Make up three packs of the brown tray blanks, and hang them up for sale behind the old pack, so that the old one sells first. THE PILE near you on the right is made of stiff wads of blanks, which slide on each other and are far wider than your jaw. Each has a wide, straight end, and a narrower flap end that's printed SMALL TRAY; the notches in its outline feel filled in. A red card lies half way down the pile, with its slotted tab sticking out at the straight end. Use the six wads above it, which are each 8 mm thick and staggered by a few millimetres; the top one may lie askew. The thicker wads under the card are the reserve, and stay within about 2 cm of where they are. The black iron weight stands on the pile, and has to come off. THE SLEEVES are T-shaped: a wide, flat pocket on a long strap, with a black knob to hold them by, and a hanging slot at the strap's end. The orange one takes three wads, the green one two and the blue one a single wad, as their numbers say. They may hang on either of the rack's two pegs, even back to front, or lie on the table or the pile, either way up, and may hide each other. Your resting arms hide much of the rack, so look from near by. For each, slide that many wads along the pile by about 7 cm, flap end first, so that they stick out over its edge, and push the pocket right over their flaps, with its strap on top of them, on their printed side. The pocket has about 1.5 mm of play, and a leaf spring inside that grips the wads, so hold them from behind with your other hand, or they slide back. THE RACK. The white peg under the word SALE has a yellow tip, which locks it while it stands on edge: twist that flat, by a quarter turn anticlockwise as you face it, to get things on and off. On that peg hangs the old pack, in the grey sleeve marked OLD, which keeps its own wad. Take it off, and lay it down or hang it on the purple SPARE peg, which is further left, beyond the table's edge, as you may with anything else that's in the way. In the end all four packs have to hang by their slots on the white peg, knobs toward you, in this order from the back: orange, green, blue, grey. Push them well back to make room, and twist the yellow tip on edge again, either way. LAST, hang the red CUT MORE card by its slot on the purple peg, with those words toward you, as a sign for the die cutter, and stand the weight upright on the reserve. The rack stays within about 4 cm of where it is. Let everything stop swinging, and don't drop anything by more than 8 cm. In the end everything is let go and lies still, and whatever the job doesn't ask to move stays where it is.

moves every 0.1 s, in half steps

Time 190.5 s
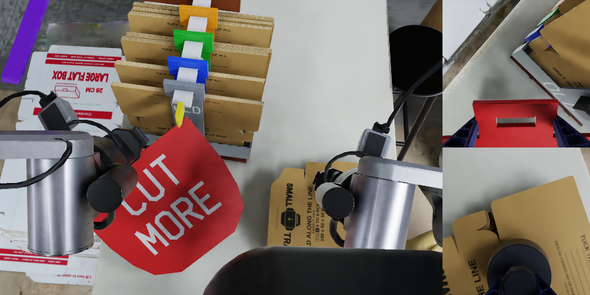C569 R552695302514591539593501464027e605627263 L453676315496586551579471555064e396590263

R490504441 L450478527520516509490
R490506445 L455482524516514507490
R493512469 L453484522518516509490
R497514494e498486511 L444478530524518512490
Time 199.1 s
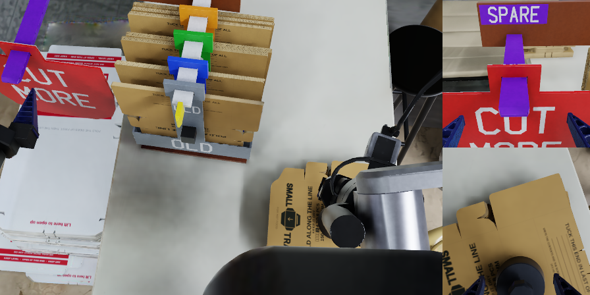C569 R553687299515590540594500465059e605605272 L413653334514515598599499486089e384584234

hold
hold
hold
hold
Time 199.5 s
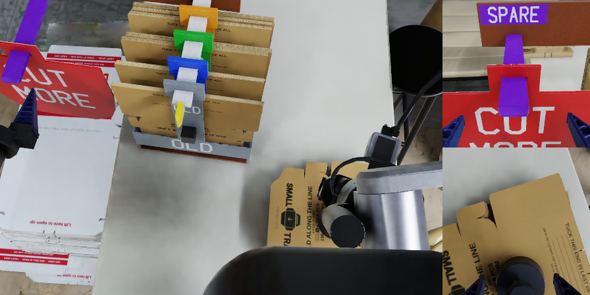C569 R553687299515590540594500465059e605605272 L413653334514515598599499487089e384584234

hold
hold
hold
hold
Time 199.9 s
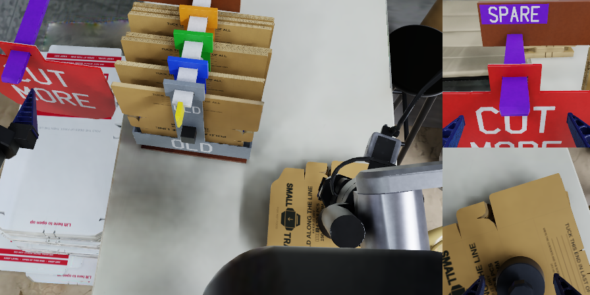C569 R553687299515590540594500465059e605605272 L412653333513515598599499487089e384584234

hold
hold
hold
hold
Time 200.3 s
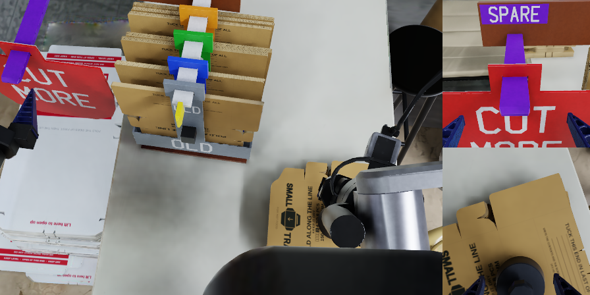C569 R553687299515590540594500465059e605605272 L412653333513515598599499487089e384584234

done
